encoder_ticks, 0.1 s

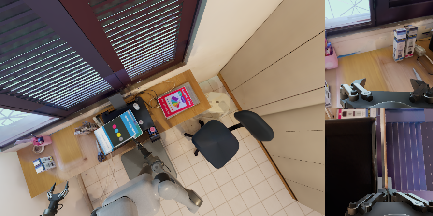R joints 66 -73 -161 131 -88 -6 13, 353 -115 197, 97 25 1, -1 0 100, 4. L joints 133 -49 -113 -122 -51 35 48, 296 467 284, 77 -27 -58, -34 -94 -1, 89. Camera 260 -339 1463, 16 -8 -98, -45 -89 0
2795,1215,221,3537,1050,1979,2201,4,3563,1487,764,660,1470,2448,2599,89

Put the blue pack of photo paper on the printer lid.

2811,1210,216,3509,1050,1981,2214,0,3563,1487,764,660,1470,2448,2599,89
